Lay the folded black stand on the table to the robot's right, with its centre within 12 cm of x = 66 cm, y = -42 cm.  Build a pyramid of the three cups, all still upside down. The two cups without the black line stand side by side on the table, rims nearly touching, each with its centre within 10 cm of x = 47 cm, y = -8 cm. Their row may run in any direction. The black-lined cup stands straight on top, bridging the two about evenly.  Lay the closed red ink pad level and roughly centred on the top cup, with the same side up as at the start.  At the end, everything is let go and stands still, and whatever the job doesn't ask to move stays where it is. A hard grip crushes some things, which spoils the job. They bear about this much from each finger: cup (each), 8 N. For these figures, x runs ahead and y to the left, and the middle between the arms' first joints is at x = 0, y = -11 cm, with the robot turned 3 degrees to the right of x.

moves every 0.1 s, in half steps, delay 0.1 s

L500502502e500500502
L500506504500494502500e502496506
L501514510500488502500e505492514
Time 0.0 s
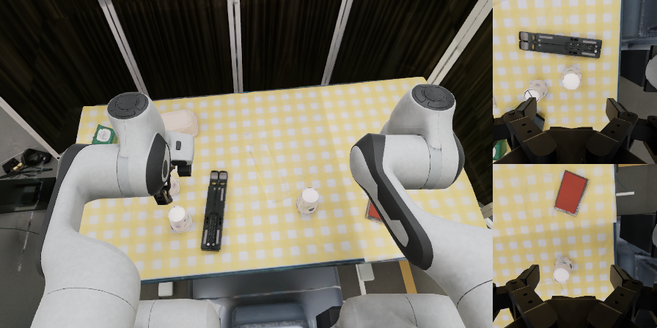C561 R576704350499600502499502400085e575621230 L448703347500600502502502400085e451621228

L503524518500478504500e508488527
L504536526500470506500e511482539
L503550534499462508500e516476555
L503562538497456508500e519472568
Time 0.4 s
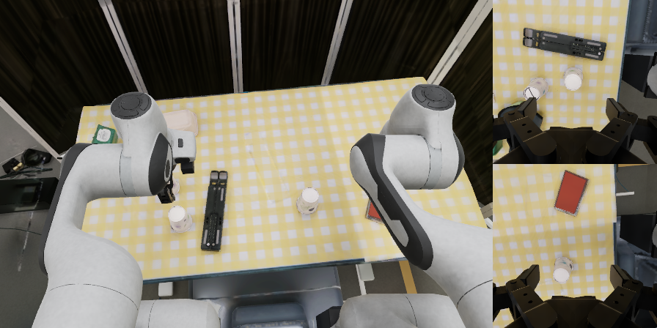C561 R576704350499600502499502400085e575621230 L449705350499600503513503401085e452620230

L501572542497452508500e520470578
L502580544497448508500e519470586
L504586544499444508500e519472592
L509590543500440506500e516474598
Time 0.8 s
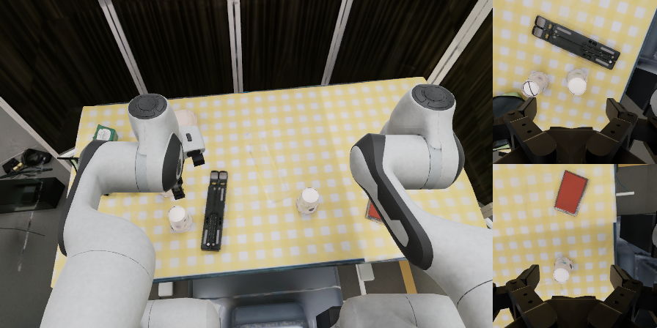C561 R576704350499600502499502400085e575621230 L450714355495600502537504407085e454617239

L513596541500438506500e514478599
L515598537500438504500e512480603
L519602536502438502500e510484605
L522602532502438502500e506488605
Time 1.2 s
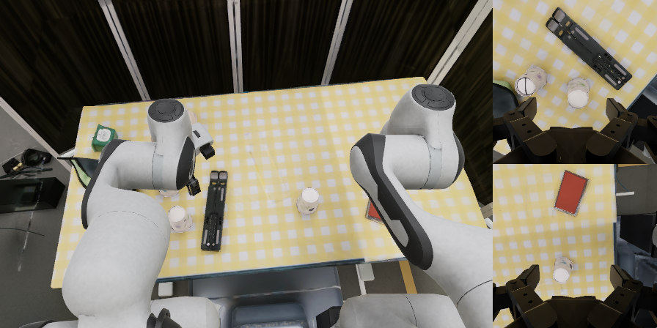C561 R576704350499600502499502400085e575621230 L453726361492600502564506423085e456614251

L526604526502438500500e504492605
L530602522502438498500e500496604
L533600519502440496500e496500602
L533596515500442494500e494504598
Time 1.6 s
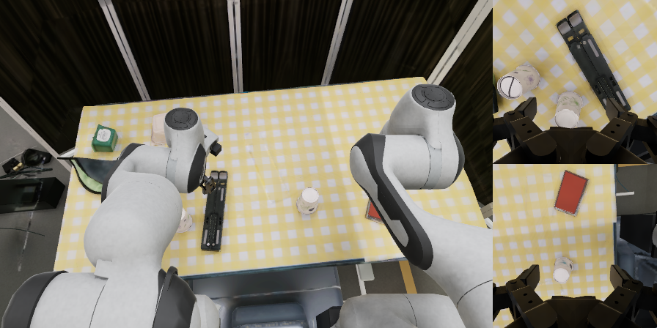C561 R576704350499600502499502400085e575621230 L458740364493600501585507447085e456613264

L533592511500444494500e492506594
L534586507500448494500e491508588
L536578505501452492500e488510579
L534570501501456492500e486512571
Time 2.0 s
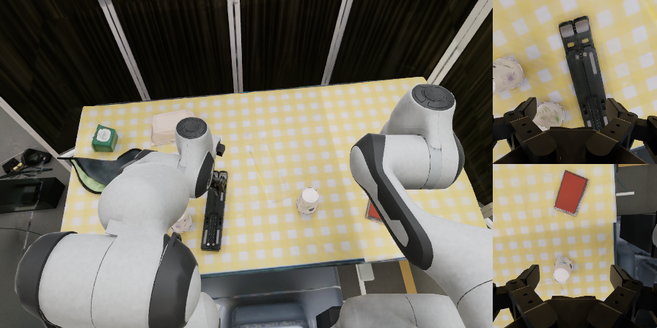C561 R576704350499600502499502400085e575621230 L463751365496600500596504472085e455614275

L530560500501462492500e487512561
L528552498500468494500e490510553
L526542496500474496500e493510542
L520532496498482496500e493508532
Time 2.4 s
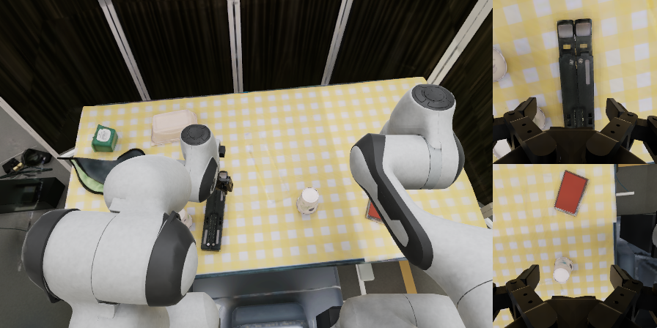C561 R576704350499600502499502400085e575621230 L467758365499600500599501489085e454615282

L512522497500490498500e496506522
L506516498
L504512500
L504512498
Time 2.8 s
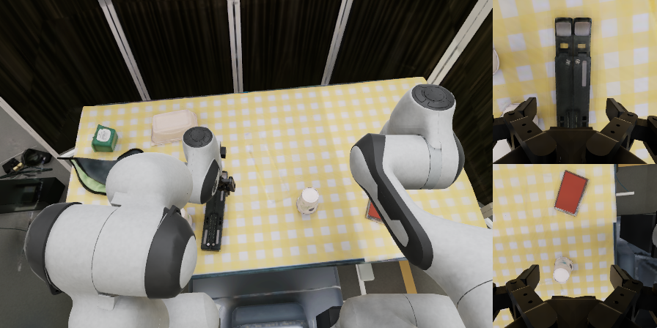C561 R576704350499600502499502400085e575621230 L468759365500600500600500492085e454615284

L504512498
L504512496
L504510496
L502506498
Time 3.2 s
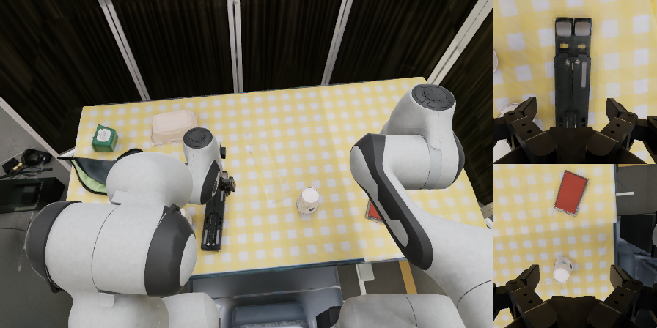C561 R576704350499600502499502400085e575621230 L469760365501600500600499493085e454616284

hold
hold
hold
hold
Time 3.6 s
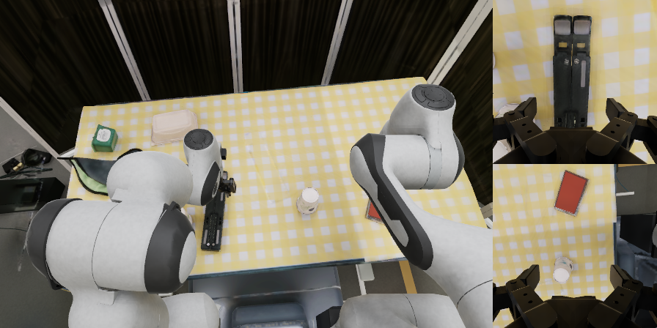C561 R576704350499600502499502400085e575621230 L469761365500600500600500493085e453616285

L499516490
L498534480
L498552472
L497562468
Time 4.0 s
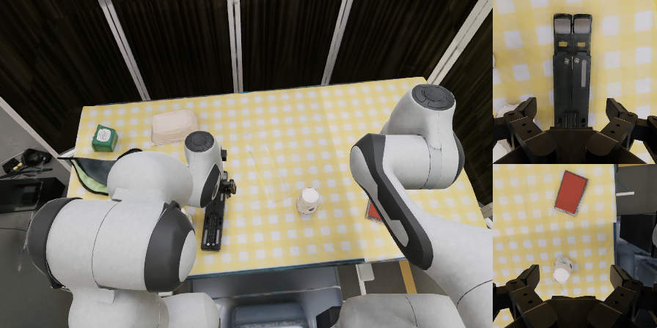C561 R576704350499600502499502400085e575621230 L469763363500600501600501493085e453616287

L496550476
L493546483
L493538491
L494530496
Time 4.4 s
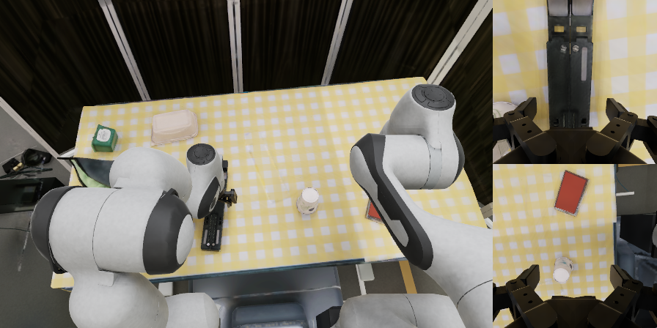C561 R576704350499600502499502400085e575621230 L469771360500600501600500493085e452618292

L496528498
L496526500
L496524502
L494522504
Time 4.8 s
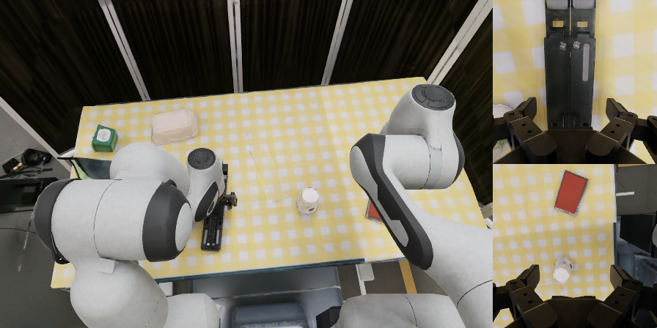C561 R576704350499600502499502400085e575621230 L469774359500600501600500493085e451620296

L494522504
L496522506
L495520508
L495514508
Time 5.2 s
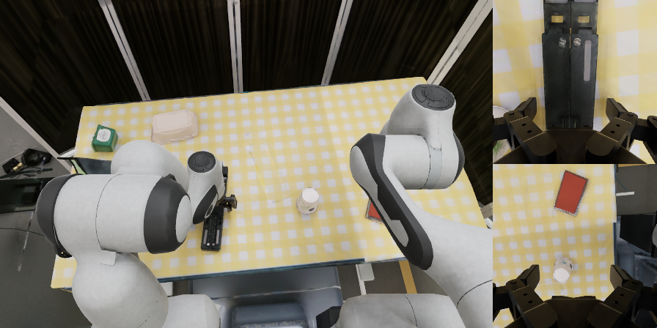C561 R576704350499600502499502400085e575621230 L469777358500600501600500493085e450621299

L495510510
L495506512
L495504512
L495502512
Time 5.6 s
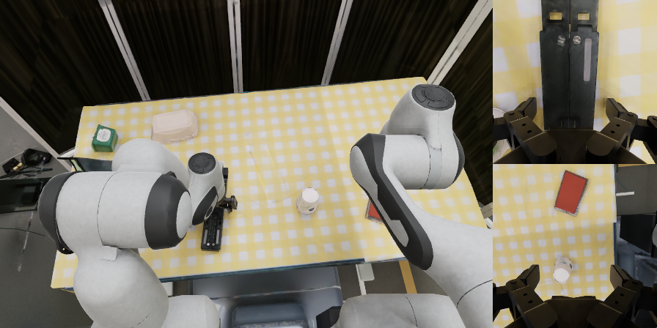C561 R576704350499600502499502400085e575621230 L469778358500600501600500493085e450621300

L495502510
L495502510
L496504506
L498502502
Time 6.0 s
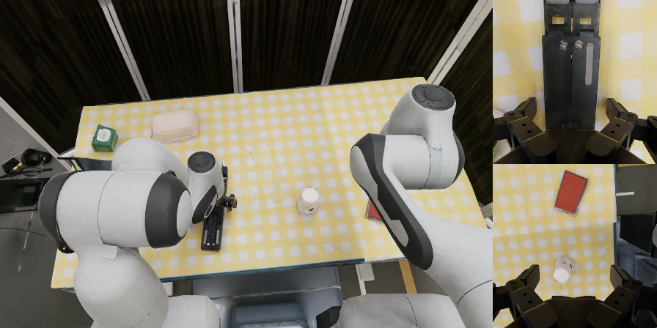C561 R576704350499600502499502400085e575621230 L468778360500600501600500493085e450622300

hold
hold
hold
hold
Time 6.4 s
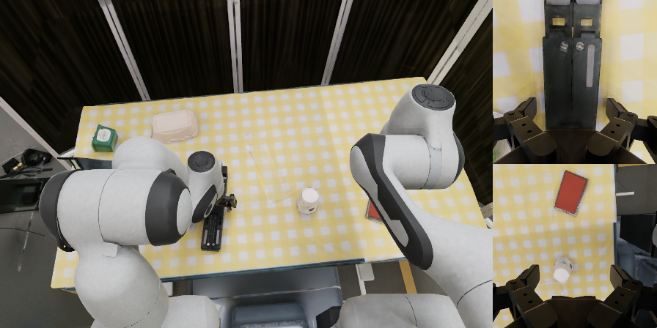C561 R576704350499600502499502400085e575621230 L468778360500600501600500493085e450622301

L498498498498500500460
L498498498498500500460
L498498498498500500460
L498498500500500500460
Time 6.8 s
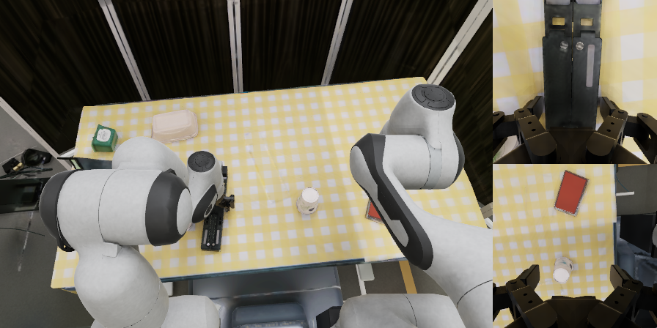C561 R576704350499600502499502400085e575621230 L468778360500600500600500493058e450622301

L498498500500500500472
L500498500500500500472
L500498500500500500472
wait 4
L498476500
L498454500
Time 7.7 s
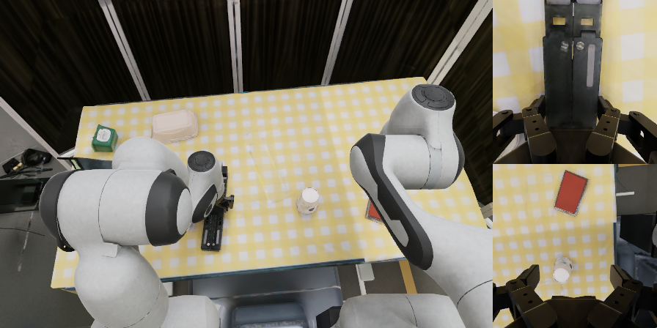C561 R576704350499600502499502400085e575621230 L469778359500600500600500493059e450621300

L498432500
L494414500
L492426499
L488448495504500504490
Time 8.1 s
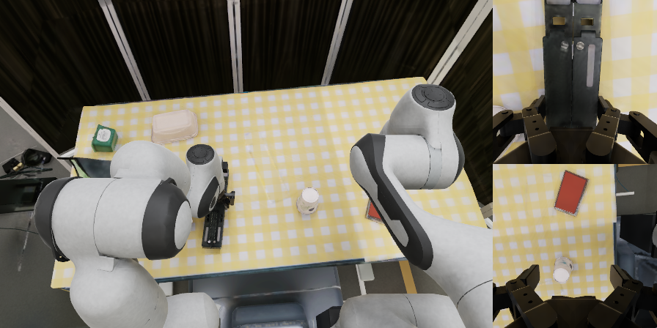C561 R576704350499600502499502400085e575621230 L470770361502600498600498493059e451619295

L489472491
L491488487
L493494489
L493494491
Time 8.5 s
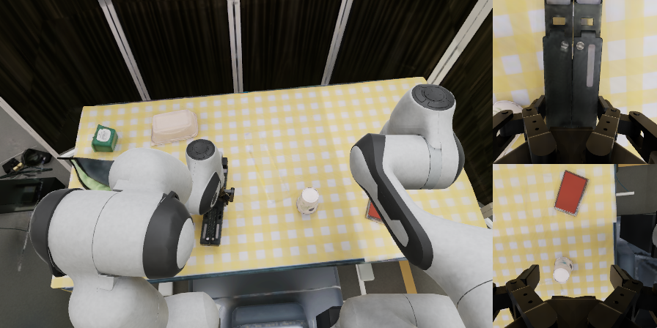C561 R576704350499600502499502400085e575621230 L469768360500600499600500493059e452617290

L493492493
L494492498
L496492500
L500494502
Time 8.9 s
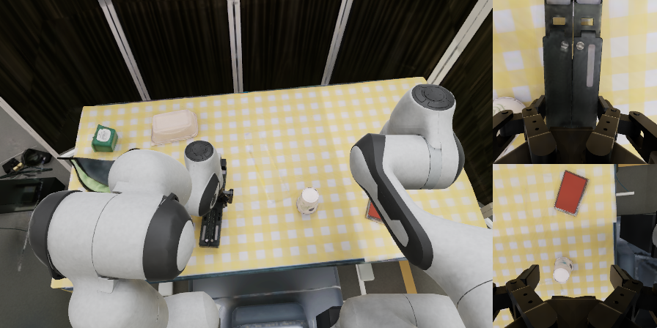C561 R576704350499600502499502400085e575621230 L468767359500600499600500494059e452617289

hold
hold
hold
L502504502
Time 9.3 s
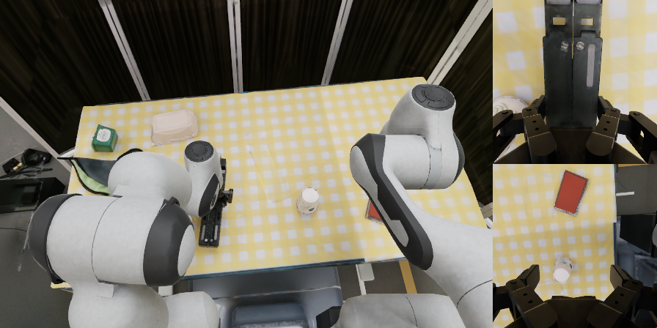C561 R576704350499600502499502400085e575621230 L468766359500600500600500493059e453616287

L502504502
L502504500
L502504500
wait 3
L527494516
L550486532
L571478546
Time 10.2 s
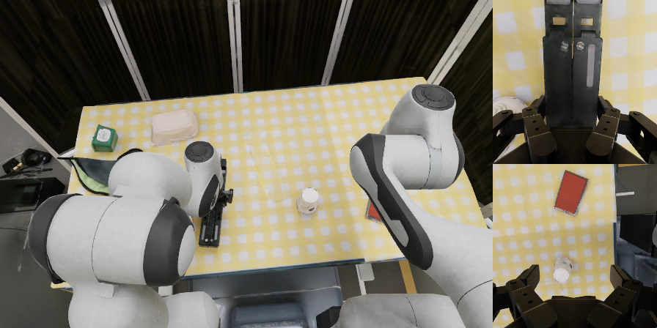C561 R576704350499600502499502400085e575621230 L469766360500600501600500493059e453617287

L586474555
L594474558
L592476556
L588480557
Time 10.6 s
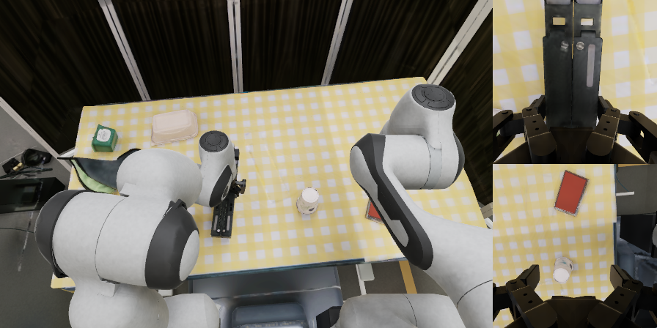C561 R576704350499600502499502400085e575621230 L482761367501600502600499492059e455617289

L584482557
L580482559496498504490
L580482559496498504490
L579482561496498504490
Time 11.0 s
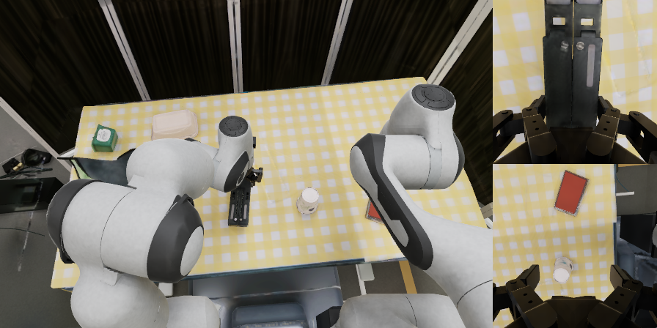C561 R576704350499600502499502400085e575621230 L494756375502600502600498492059e456618293

L579482561496498506490
L579482561496498506490
L579482563496498506490
L577482562498496506490
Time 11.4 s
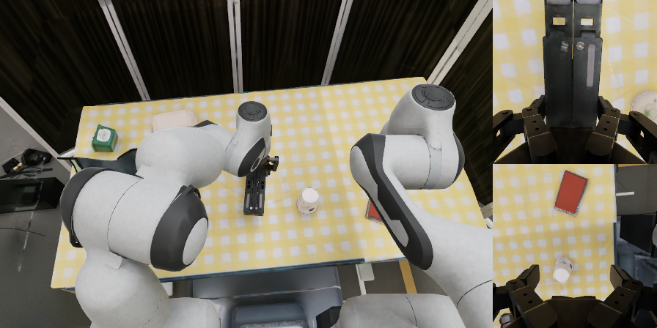C561 R576704350499600502499502400085e575621230 L506752382503600501600497492059e458621298

L577482562497496508490
L577482564497496508490
L575482564497496508490
L577486566497496508490
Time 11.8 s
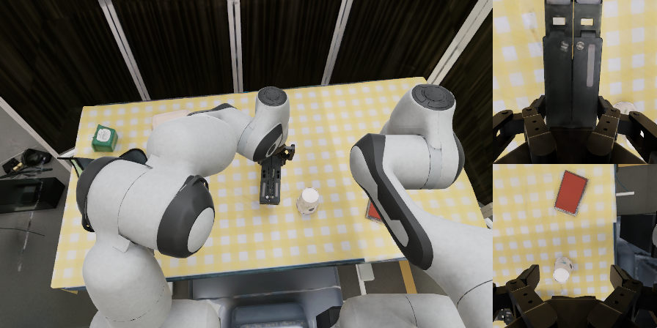C561 R576704350499600502499502400085e575621230 L518748389504600501600496492059e460624304

L575490568499496508490
L575494570499496508490
L575504570499496508490
L574512572499496510490
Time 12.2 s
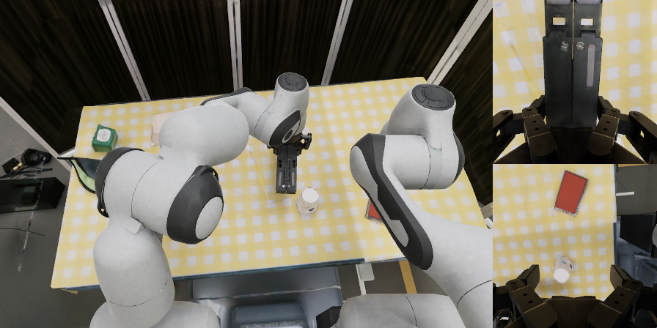C561 R576704350499600502499502400085e575621230 L531745396505600500600495492059e464630311

L572518574499496510490
L572528574499496510490
L572538574501496510490
L568542574501494510490
